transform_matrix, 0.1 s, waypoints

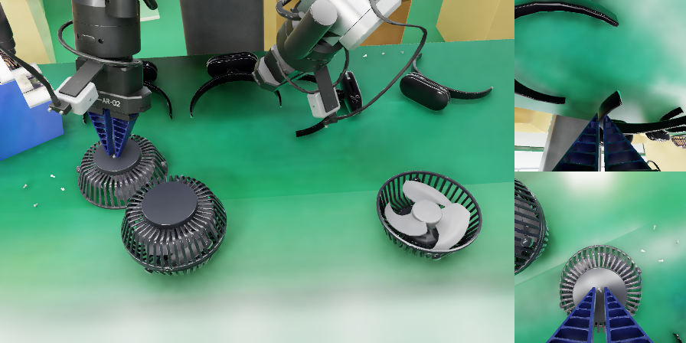R 410 -197 63, 37 -15 -92, -41 -91 -2, 14. L 256 61 53, -44 -25 -86, 54 -84 -3, 7. Camera 972 -6 624, -67 4 -75, 7 100 -1
right matrix: 0.833 -0.411 0.371 0.410 -0.384 -0.911 -0.148 -0.197 0.399 -0.019 -0.917 0.063; gripper: 0.014
left matrix: 0.716 0.538 -0.444 0.256 0.475 -0.842 -0.254 0.061 -0.511 -0.029 -0.859 0.053; gripper: 0.007

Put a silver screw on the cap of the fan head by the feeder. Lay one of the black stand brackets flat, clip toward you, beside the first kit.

right matrix: 0.832 -0.412 0.373 0.411 -0.386 -0.911 -0.144 -0.197 0.399 -0.024 -0.917 0.063; gripper: 0.013
left matrix: 0.685 0.514 -0.516 0.240 0.437 -0.857 -0.272 0.053 -0.583 -0.039 -0.812 0.040; gripper: 0.000
